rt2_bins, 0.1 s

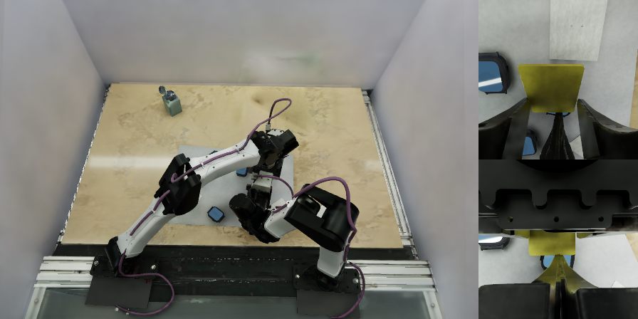R 287 -106 40, 95 -20 -24, -20 -98 5, 0. L 326 -107 54, 39 -7 -92, -18 -98 -1, 53. Camera -156 -34 966, 50 1 -86, 6 -100 2

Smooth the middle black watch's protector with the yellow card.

0 128 128 128 128 127 128 255 128 128 128 128 128 128 218
